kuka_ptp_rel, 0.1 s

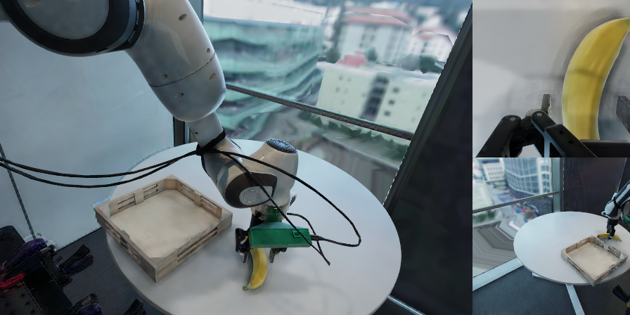R joints -22 48 -3 -104 4 151 -70, 570 -263 16, -1 1 -100, -69 72 2, 66. Camera 112 -476 587, 72 50 -47, 61 -79 9

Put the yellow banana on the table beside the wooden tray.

PTP_REL {A1 0.12, A2 -1.89, A3 -0.15, A4 -0.89, A5 -0.11, A6 -0.98, A7 0.04}
GRIP(83.9)
